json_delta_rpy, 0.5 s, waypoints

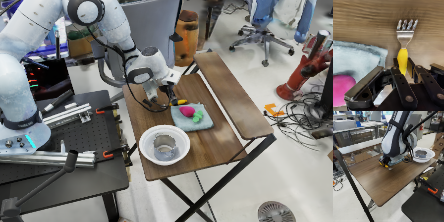R 637 155 18, 34 4 -94, -10 100 1, 20. Camera 326 -897 984, 18 71 -68, 97 -25 0

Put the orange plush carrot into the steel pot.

{"arm": {"position": {"x": -1.2, "y": 0.2, "z": 95.9}, "rotation": {"roll": -0.2, "pitch": 0.2, "yaw": 0.0}, "grip": 0.00}}
